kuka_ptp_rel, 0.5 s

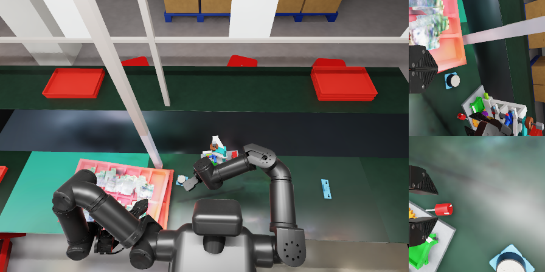R joints -101 -6 116 -109 -35 64 48, 388 21 83, 15 -15 -98, 82 58 4, 36. L joints 31 141 -82 -141 20 -78 60, 207 325 246, 75 -28 -59, -35 -94 0, 0. Camera -89 12 1319, 53 3 -85, 3 -100 -2

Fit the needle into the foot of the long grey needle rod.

R: PTP_REL {A1 1.71, A2 4.70, A3 1.31, A4 4.35, A5 7.37, A6 -1.12, A7 7.49}
R: GRIP(37.0)
L: PTP_REL {A1 -1.92, A2 -0.15, A3 -1.55, A4 -0.52, A5 2.21, A6 0.75, A7 -3.60}
